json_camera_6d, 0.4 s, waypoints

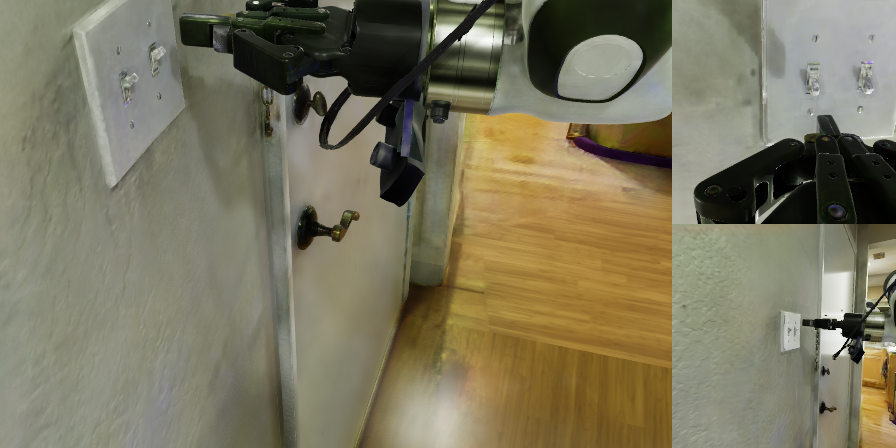R -102 -143 581, -99 -9 5, -10 61 -79, 0. Camera 770, 0 -79 -61
{"arm": {"position": [-0.102, -0.143, 0.581], "rotation": [-0.040, 0.788, 0.615, -0.096, 0.609, -0.787], "gripper": 0.000}}

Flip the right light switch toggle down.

{"arm": {"position": [-0.123, -0.147, 0.587], "rotation": [-0.043, 0.786, 0.616, -0.095, 0.611, -0.786], "gripper": 0.000}}
